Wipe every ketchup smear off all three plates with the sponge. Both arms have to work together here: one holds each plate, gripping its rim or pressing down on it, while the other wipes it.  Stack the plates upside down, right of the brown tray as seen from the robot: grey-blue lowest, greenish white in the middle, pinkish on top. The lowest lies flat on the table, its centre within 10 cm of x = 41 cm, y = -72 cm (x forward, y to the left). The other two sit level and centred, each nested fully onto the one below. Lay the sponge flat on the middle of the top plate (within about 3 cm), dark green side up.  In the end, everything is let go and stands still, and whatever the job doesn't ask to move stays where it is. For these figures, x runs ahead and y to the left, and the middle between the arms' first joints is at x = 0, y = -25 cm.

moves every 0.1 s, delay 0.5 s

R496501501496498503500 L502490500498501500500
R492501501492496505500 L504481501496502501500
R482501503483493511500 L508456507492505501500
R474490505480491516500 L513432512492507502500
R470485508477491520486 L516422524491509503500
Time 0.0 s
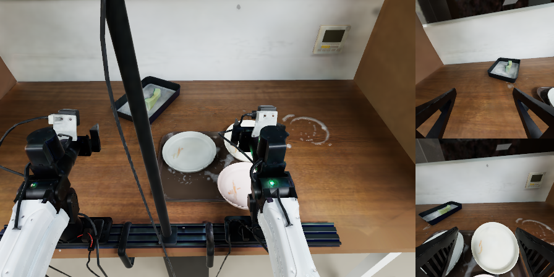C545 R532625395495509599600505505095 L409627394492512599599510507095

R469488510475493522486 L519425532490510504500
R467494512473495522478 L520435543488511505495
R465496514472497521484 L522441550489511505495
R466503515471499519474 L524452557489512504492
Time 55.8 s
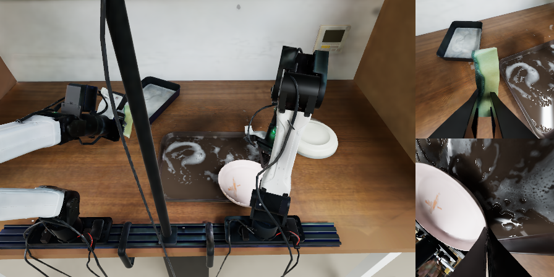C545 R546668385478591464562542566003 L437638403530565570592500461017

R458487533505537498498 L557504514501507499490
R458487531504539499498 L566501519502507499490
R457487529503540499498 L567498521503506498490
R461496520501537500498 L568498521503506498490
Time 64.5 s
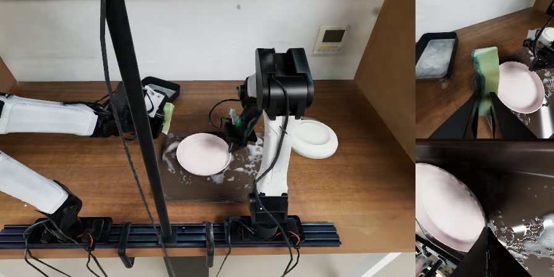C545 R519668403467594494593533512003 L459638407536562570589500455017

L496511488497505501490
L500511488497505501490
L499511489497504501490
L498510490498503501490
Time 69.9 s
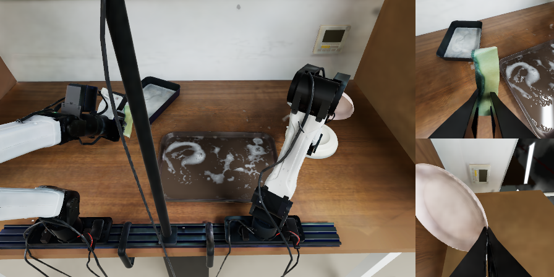C545 R601624432556488582493401489002 L437638403530565570592500460017

R499515497495501504498
R498518495494501505498
R496517492491500506514
R493514490489498506510
R488510482490498506520
R484513477490498506512
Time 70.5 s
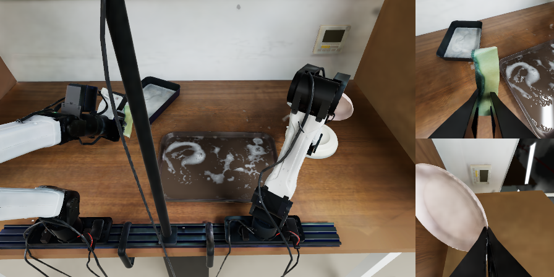C545 R601626432556490582495401491002 L437638403530565570592500460017

R481522472488498507515
R481528469487499508510
R482534469486500508509
R484539470485500509500
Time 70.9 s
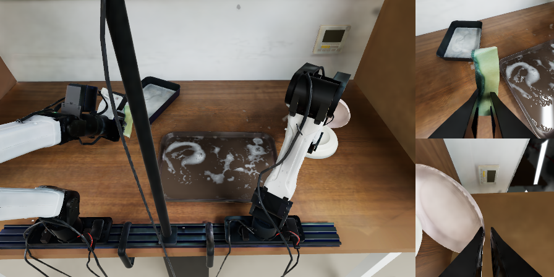C545 R600628431555501583501400500019 L437638403530565570592500460017

R485544472484500509500
R486547472484500509500
R488549474484501510500
R488550475483501510500
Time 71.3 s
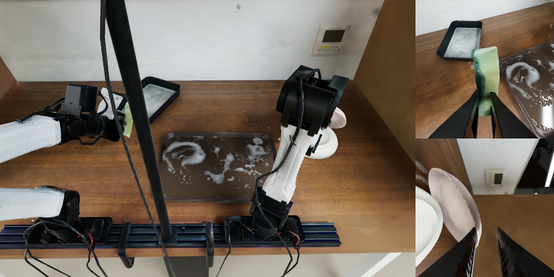C545 R594632423553513584507401511036 L437638403530565570592500460017

R490546476483501510500
R491543476483501510500
R491535475484501509500
R490528475485501508500
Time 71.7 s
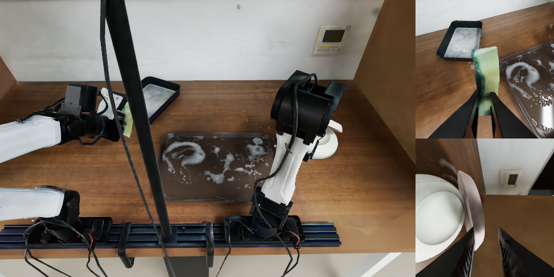C545 R590643417551530581516405525038 L437638403530565570592500460017

R490519475485501509508
R490515476483500510508
R498508487482500511521
R506502500482500511517
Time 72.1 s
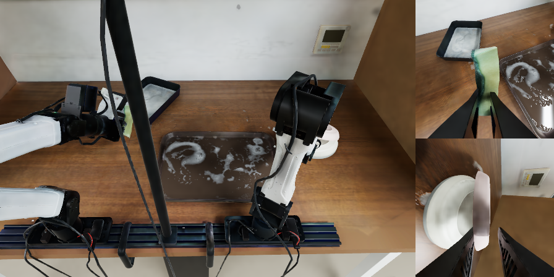C545 R587654412546549574526413541038 L437638403530565570592500460017

R512502511481500511530
R514508515480500512522
R508524505482500511510
R500534495486500509500
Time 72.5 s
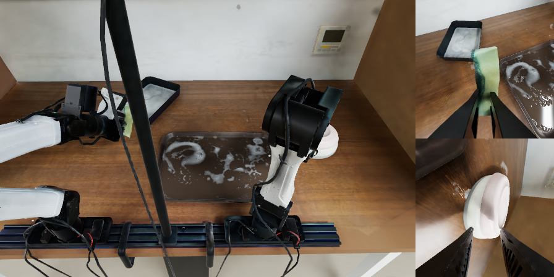C545 R583660404539569561537428558055 L437638403530565570592500460017

R494537486488500507500
R493535484489500507500
R494531485490500506500 L505496504503503502490
R494531486490500506500 L509493509505506504490
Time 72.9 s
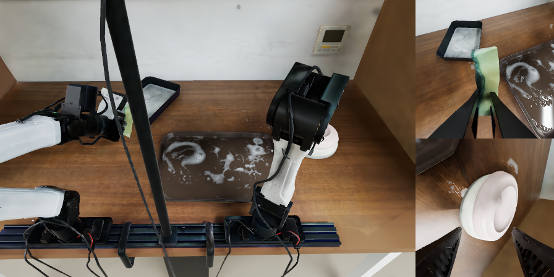C545 R587658411530583547544444570084 L437638403530565570592500460017

R495526487491500505500 L521487519511514509490
R495524487492500505500 L532481526517521513490
R490519479493500504500 L542473532523525516490
R485514472494500503500 L546469533525527518490
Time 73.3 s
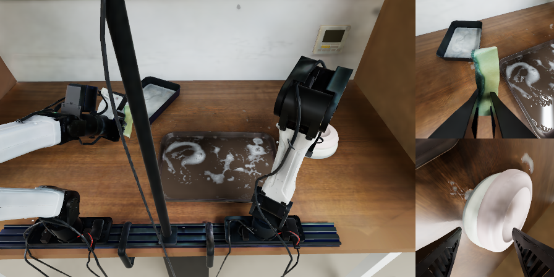C545 R586665409526587541547451574084 L437638404530564570592500460017

R482515467494500503500 L550472531526526520490
R482515467494500503500 L551474529527526521490
R484514470495500503500 L554477525528525521490
R485514471495500503500 L555479524529524521490
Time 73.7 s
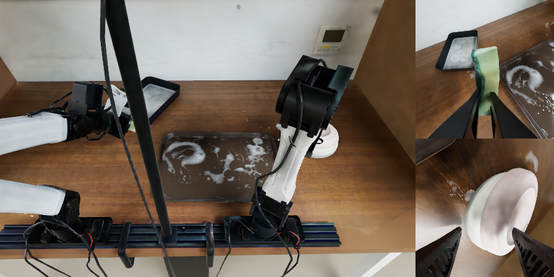C545 R586665410526587541547451574084 L444635411536557574584514448017

R488514475495500503500 L558482520530523521490
R492513481495500502500 L560485518531522521490
R493499483495500503500 L562489513532521521490
R492483482495500503500 L563493510532520521490
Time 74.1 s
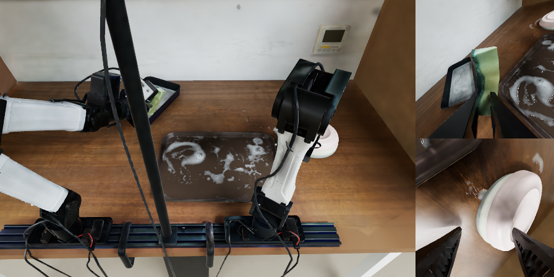C545 R583665404526588540547452574084 L460629421547544577564543436017

R495469486497500501500 L565499504533519521490
R501459495 L566502501534518520490
R499447505500500501500 L566510495534517520490
R495439511498500504500 L566515492535515520490
